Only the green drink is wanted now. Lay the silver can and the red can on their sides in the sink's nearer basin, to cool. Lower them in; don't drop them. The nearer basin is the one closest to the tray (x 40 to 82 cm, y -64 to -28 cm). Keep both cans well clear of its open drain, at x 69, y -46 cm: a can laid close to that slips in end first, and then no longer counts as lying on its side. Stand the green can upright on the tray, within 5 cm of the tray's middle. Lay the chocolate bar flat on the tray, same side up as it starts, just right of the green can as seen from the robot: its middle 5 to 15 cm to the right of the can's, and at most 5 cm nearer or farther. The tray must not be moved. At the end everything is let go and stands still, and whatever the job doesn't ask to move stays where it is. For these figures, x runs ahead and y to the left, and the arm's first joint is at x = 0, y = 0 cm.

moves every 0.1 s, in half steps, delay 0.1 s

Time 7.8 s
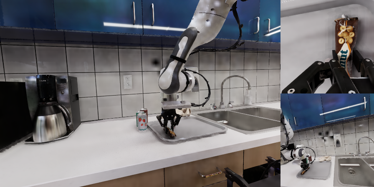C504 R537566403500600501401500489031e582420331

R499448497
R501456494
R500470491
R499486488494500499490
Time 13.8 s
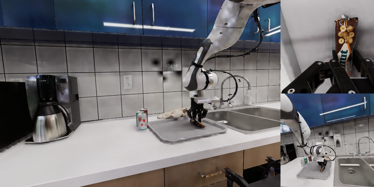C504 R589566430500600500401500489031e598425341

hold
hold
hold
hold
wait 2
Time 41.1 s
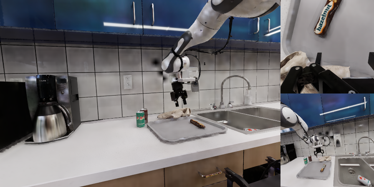C504 R569539445515598484416504446083e588431346

R418476472506514501500
R416476476506514501500
R417478478508514502500
R414480481508516502500
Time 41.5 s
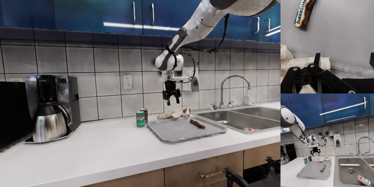C504 R553536442512598486413503451085e584430344

R412482485510516502500
R412484489510516502500
R411486491512516503500
R410490495512518503500
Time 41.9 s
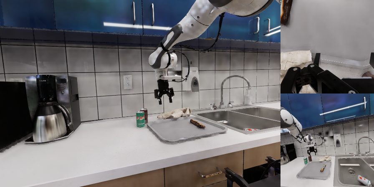C504 R539534439509599488410503457085e580430343

R409494497512518503500
R408500498510516502500
R405504499509514504500
R406510502507512503500
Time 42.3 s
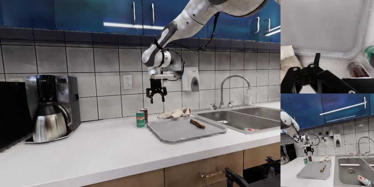C504 R525532437506599491407502463085e576431342

R405514504507512503500
R406514506508512502500
R431514509508510502500
R436516509508510502500
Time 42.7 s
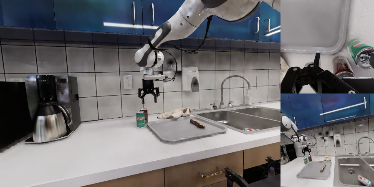C504 R513532436504600493406501466085e573433343

R445518509508510502500
R447518510508510502500
R458516509506508501500
R464520510508510502500
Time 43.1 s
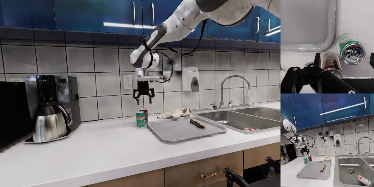C504 R504533436503600494405501469085e569435344

R473524509508510502500
R478526509508510502500
R481524507508508502500
R482524505506508501500
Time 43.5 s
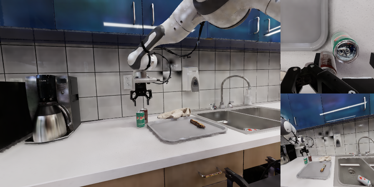C504 R500535437501600496404500472085e568437345

R483522503506508501500
R485522504506508501500
R487520505507508499500
R492516503507506499500
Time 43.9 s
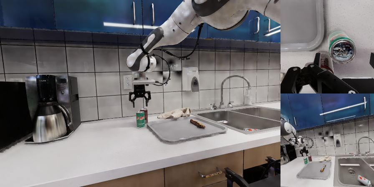C504 R498537437500600497403499475085e567438345

R496512503505504498500
R498510504505504498500
R502508505505504498500
R502508505505504498500
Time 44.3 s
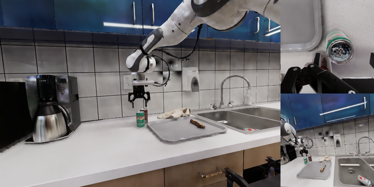C504 R497538437499600498403499476085e566439345

R503508504
R506508501
R507506499
R507502499
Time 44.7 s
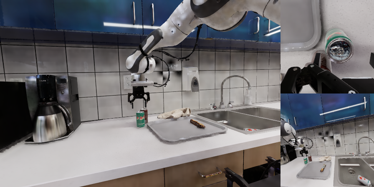C504 R496539437499600499403499477085e566439345

R507500499
R505496498
R504496497
R502496496
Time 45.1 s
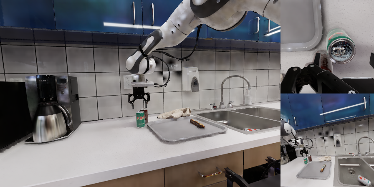C504 R497540437500600500403500477085e565439345

R502496496
R502496496
R502496496
R502496496
R501496498
hold
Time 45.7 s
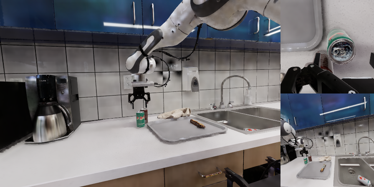C504 R497539437500600500403500477085e566438345

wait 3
R501514498
R503528499
R503546499
R502560501
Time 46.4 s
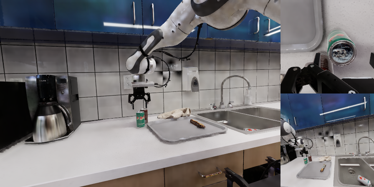C504 R497541436500600500403500477085e566438344

R500566504
R498568508
R498552510
R497534512
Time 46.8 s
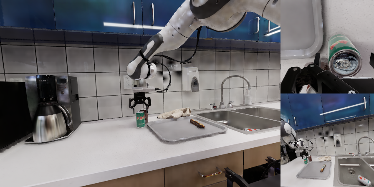C504 R498548435501600500403500477085e565440345

R497518512
R497508512
R497506512
R497506512
R497506512500500500460
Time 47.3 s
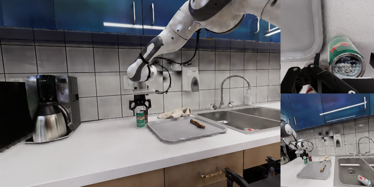C504 R498551435500600500403500477085e565441346

R496506509500500500460
R496506509500500500460
R494504508500500500460
R495502506500500500460
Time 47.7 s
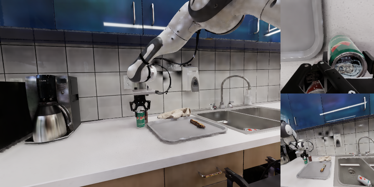C504 R498551436501600500403500477060e565441346

R498500504500500500460
R500500500500500500460
R501500498500500500460
hold
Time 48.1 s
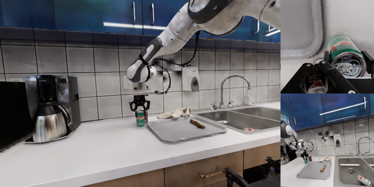C504 R497551437500600500403500477058e564442347

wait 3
R502486496
R502470496
R502440496
R502412496
R503416495
R502430490
R504454486
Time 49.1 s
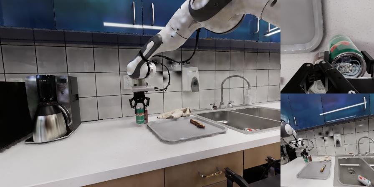C504 R497545438500600501403500477058e565441346

R502472486
R502478486
R502480487
R501482489
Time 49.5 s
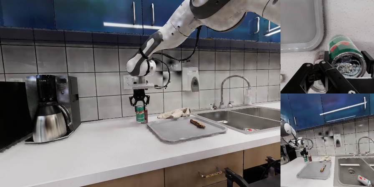C504 R497542438501600501403501477058e565439345

R502488492
R501496494
R503502495
R503506495
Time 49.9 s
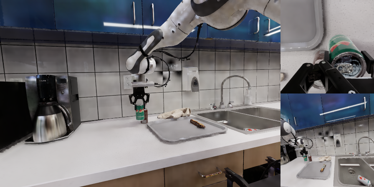C504 R497540437501600501403501477058e566438344

R502504496
hold
hold
hold
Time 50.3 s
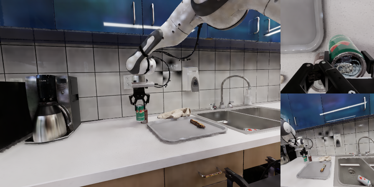C504 R498541436501600500403501477058e566438344

hold
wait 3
R497502501
hold
hold
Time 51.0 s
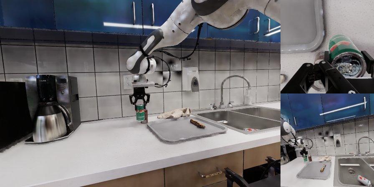C504 R498540436501600500403501478058e566438344

hold
hold
hold
R521498497
R543494494
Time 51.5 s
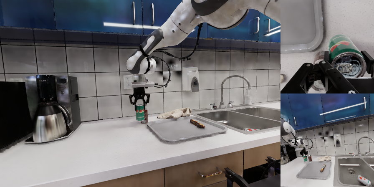C504 R498540437500600500403500478058e566437344

R569490486498502499490
R585486480
R593484476500504500490
R597482473
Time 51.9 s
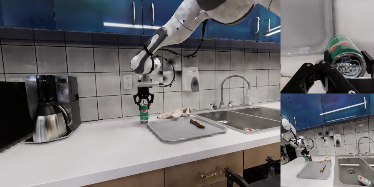C504 R506540436500600500402500479058e570434342

R596482470500504500490
R597484468
R596484470500504500490
R597484473500504500490
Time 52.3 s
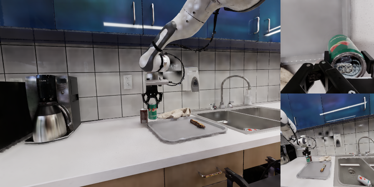C504 R521538432500600499402500482058e577426337

R596484475502506501490
R596484475502506501490
R595486477502506501490
R595486477503506499490
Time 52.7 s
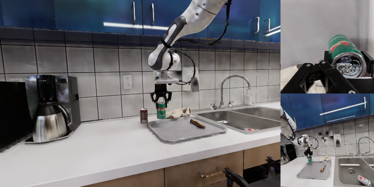C504 R534537430500600499401500485058e582421333

R593488478503508499490
R592490479502508501490
R590494478502510501490
R591498481502510501490
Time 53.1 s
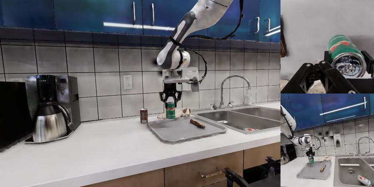C504 R548537426500600499400500490058e587417327

R587510484502510501490
R580518485502508501490
R557514492
R537522496
